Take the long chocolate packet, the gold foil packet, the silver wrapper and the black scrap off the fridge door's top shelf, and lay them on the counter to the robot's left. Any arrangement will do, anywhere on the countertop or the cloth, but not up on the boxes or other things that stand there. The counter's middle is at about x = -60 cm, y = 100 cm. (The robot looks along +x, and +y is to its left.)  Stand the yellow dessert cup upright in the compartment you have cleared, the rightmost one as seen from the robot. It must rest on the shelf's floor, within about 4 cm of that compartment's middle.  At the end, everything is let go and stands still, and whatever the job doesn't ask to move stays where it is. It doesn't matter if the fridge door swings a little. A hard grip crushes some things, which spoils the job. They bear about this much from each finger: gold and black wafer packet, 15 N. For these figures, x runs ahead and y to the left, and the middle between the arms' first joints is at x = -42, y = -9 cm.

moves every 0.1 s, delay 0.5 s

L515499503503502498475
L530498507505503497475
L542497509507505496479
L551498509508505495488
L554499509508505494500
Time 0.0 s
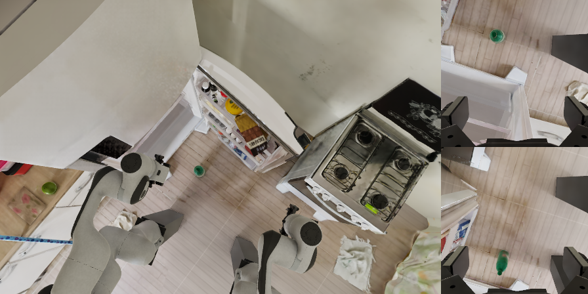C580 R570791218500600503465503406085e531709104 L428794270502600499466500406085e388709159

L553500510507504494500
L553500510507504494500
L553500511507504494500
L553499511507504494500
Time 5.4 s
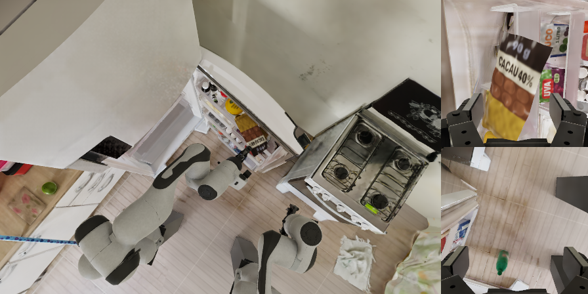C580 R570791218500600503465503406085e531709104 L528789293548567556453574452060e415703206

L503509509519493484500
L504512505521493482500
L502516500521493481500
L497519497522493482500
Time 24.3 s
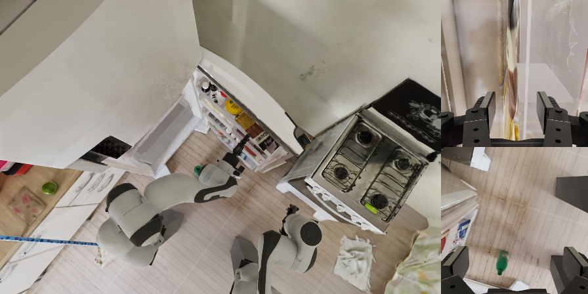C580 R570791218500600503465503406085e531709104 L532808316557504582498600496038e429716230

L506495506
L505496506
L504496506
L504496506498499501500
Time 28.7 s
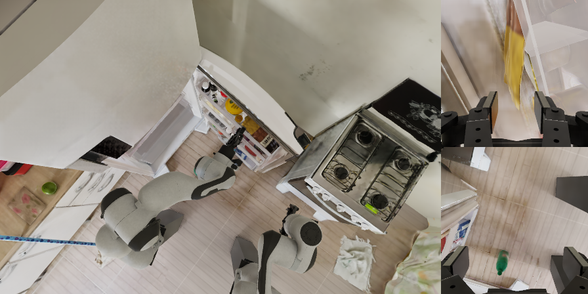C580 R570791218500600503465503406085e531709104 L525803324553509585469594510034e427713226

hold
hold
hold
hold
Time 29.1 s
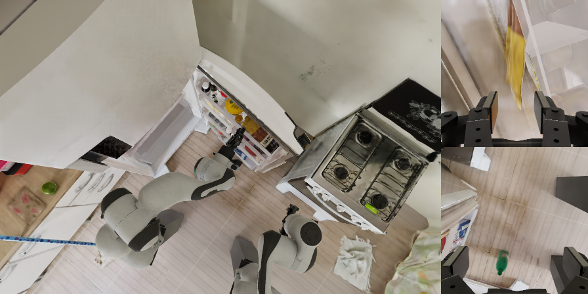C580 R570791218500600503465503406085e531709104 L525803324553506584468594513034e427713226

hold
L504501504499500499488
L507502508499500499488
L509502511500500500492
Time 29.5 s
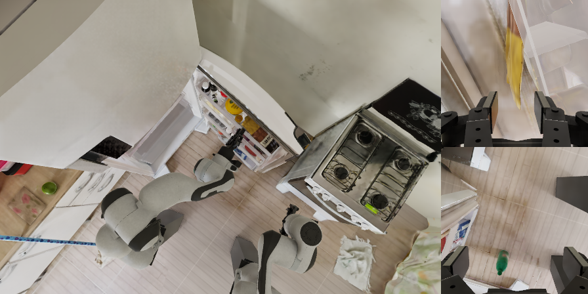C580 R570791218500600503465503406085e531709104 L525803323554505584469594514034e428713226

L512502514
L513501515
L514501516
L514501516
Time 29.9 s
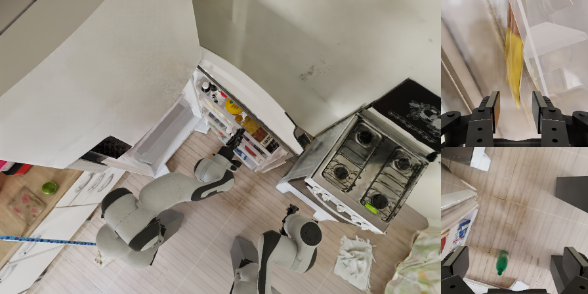C580 R570791218500600503465503406085e531709104 L525803323554505584470594514022e428713226

L514501516
L514502515
L513502514
L512503512499501503500
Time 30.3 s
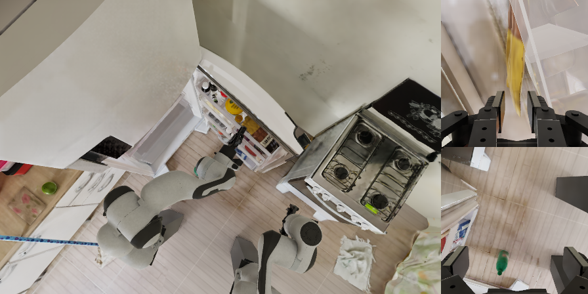C580 R570791218500600503465503406085e531709104 L527803326554504584471595514022e429715228

L509503509499501503500
L507503507499501504500e506504501
L505500506498501504500e505501498
L505497505498501504500
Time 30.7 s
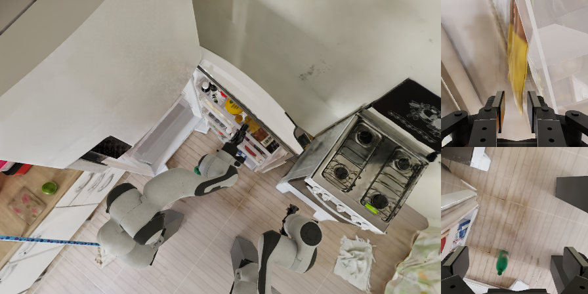C580 R570791218500600503465503406085e531709104 L530803329553503584472595514022e430717230

L504494504498500503500
L503492504498500502500
L502493503498500502494
L501495503498500502494
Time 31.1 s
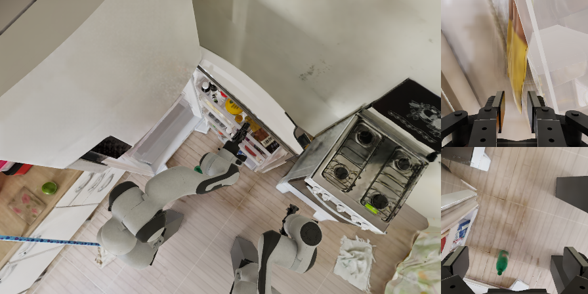C580 R570791218500600503465503406085e531709104 L531803330554502584472595515022e431718231

L501496502498500503500
L501496502498500503500
L501497501498500503500
L501497501498500503500
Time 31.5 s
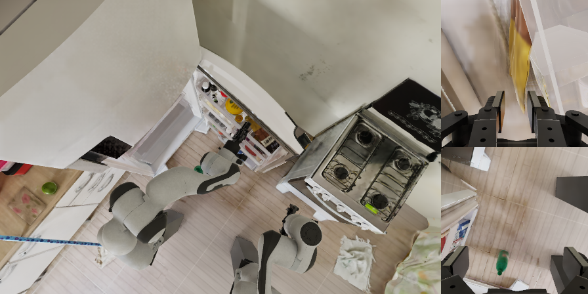C580 R570791218500600503465503406085e531709104 L532802331554502584472595515020e432718231

L500496501
L499497501
L499498500
hold
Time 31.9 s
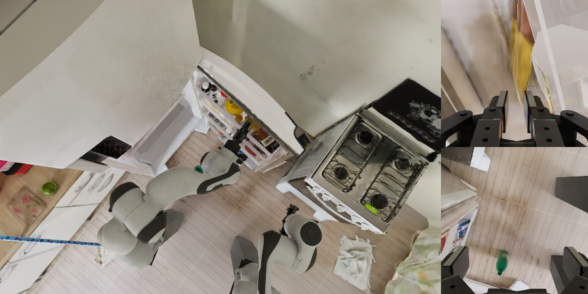C580 R570791218500600503465503406085e531709104 L532802331554503584472595515016e432718231

hold
L499502500
L499502500
L499502501
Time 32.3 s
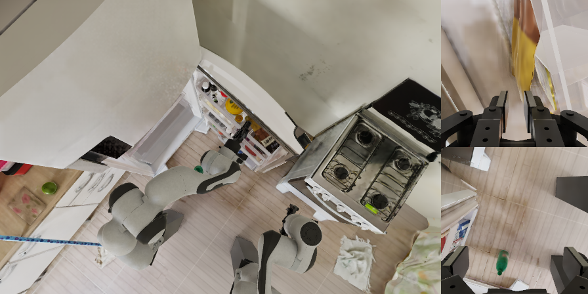C580 R570791218500600503465503406085e531709104 L533801331555505584470594514016e432717230

hold
hold
hold
hold
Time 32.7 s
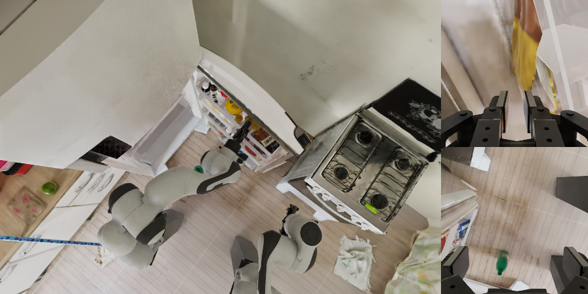C580 R570791218500600503465503406085e531709104 L533801331554505584469594514016e432717230

L494500497499500500518
L489499494499500500518
L486500496495501502515
L485499499490501505506
L486497506485502508500
L488497513481502510500
L494496517485502508500
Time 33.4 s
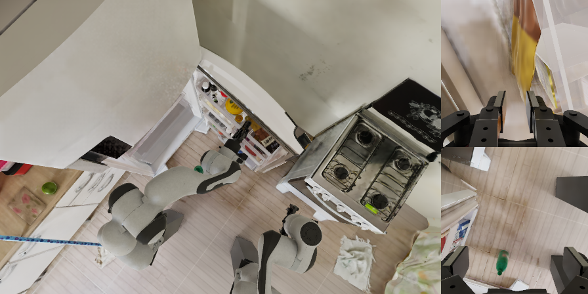C580 R570791218500600503465503406085e531709104 L532801331554506584469594513028e431717230

L500496518490501506500
L505500515494501503500
L509505513497500501500
L510507513
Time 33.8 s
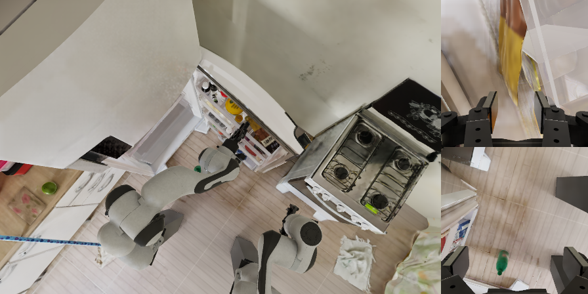C580 R570791218500600503465503406085e531709104 L529803331555521581462592502034e430715229

L510507514
L511505514e502512518
L511503514e501512518
L509502512
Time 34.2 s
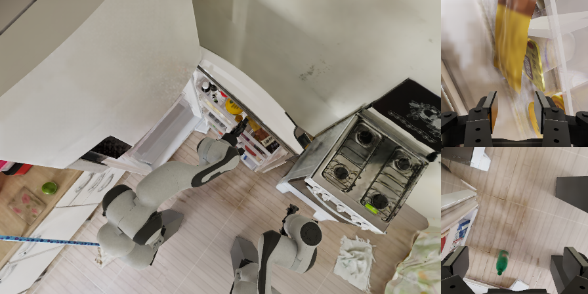C580 R570791218500600503465503406085e531709104 L528800334554530578458591494034e429716230

L505502510
L503502508
L503499506
L503496505
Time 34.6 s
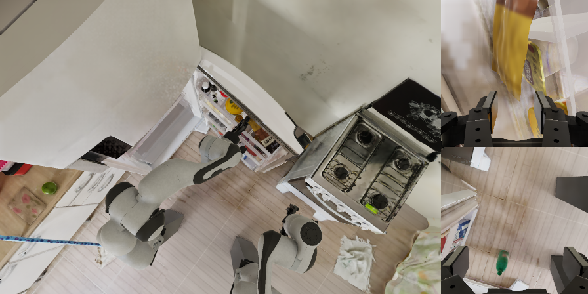C580 R570791218500600503465503406085e531709104 L531802336554530579458590494034e430717232

L504493505
L505491505
L504492505
L503493505
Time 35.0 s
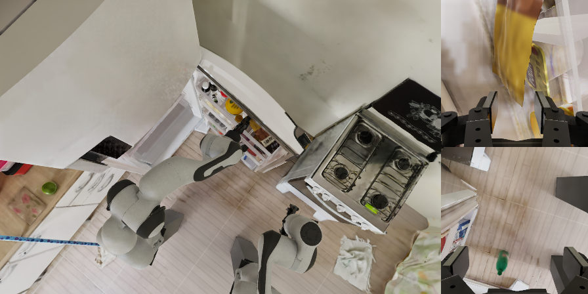C580 R570791218500600503465503406085e531709104 L532802338554530579458590494034e430718234

L502495504
L501497504
L501498504
L501498504
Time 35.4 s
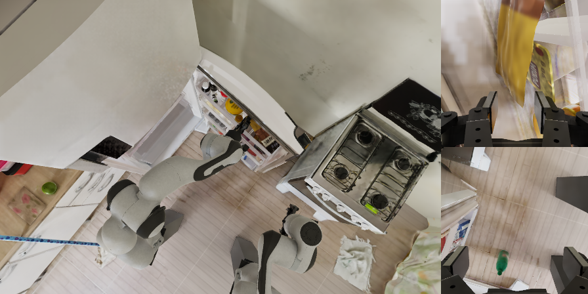C580 R570791218500600503465503406085e531709104 L533801338554531579458590493034e430719234

L501498504
L500499504
L500501503
L501502502
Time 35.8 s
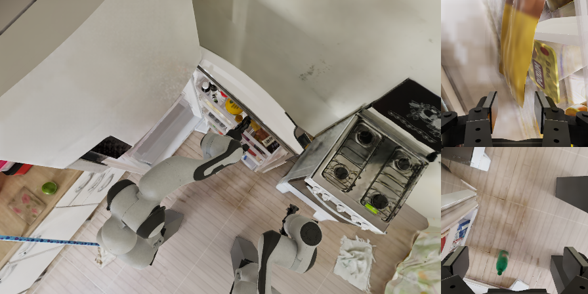C580 R570791218500600503465503406085e531709104 L533800338554531579458590494034e430719234

L501502500
L501502500
hold
hold
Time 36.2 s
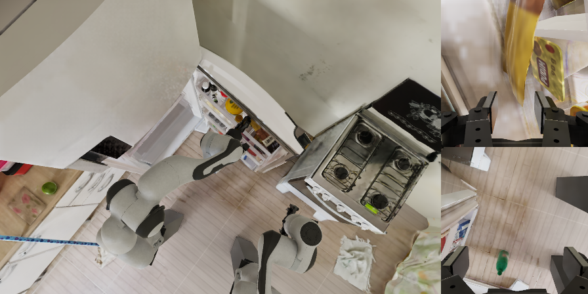C580 R570791218500600503465503406085e531709104 L533799339554531578458591494034e429719234

hold
hold
L503499499502501500494
L507499499504501499494
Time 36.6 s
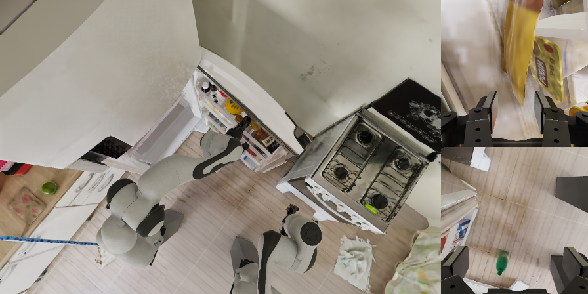C580 R570791218500600503465503406085e531709104 L533800339554531578458590493034e429719235

L510499499506501498500
L512499500507501497500
L510499501507501498500
L509499500507501497500
L510497500508501497500
L509496499508501497500
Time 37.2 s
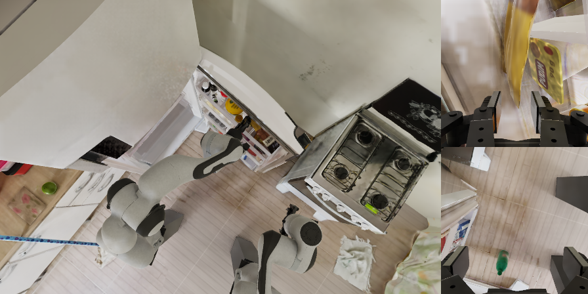C580 R570791218500600503465503406085e531709104 L534800339554530578458591494028e430719235

L510496498508501496500
L511495497509501496500
L509496496508501496500
L506497495506501496500
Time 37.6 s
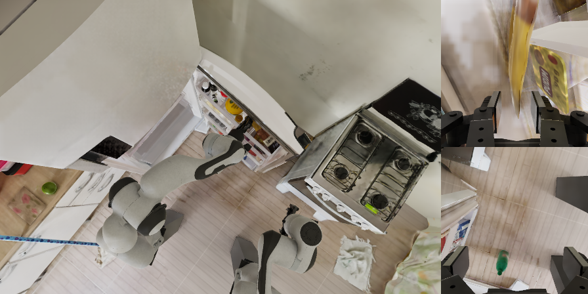C580 R570791218500600503465503406085e531709104 L536800339555526580459591498028e431720236

L504497495505501497500
L502497495504501497500
L501496495503501497500e497498499
L501496495503501497500e497498499
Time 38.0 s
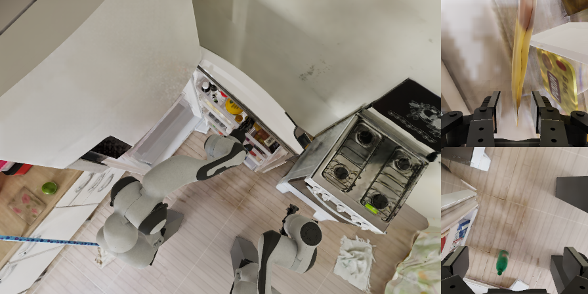C580 R570791218500600503465503406085e531709104 L539799340555521581461592503028e431721237

L500498495502501497500
L497499497
L496500499
L496499500
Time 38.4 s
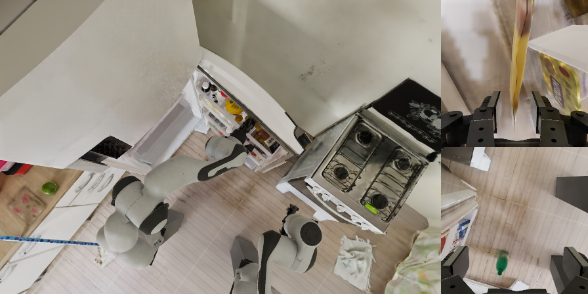C580 R570791218500600503465503406085e531709104 L540799340555519581461592505028e432722237

L497498500
L498497500
L498498499
L499498498
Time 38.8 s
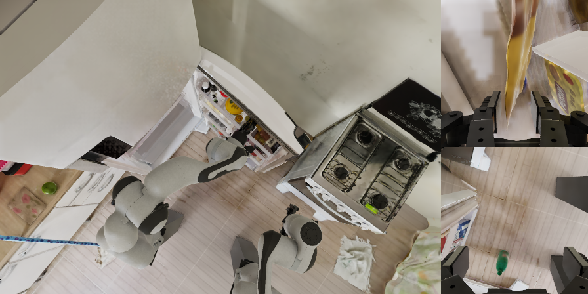C580 R570791218500600503465503406085e531709104 L540799339557516581464593507028e432722237

L499499498
hold
hold
hold
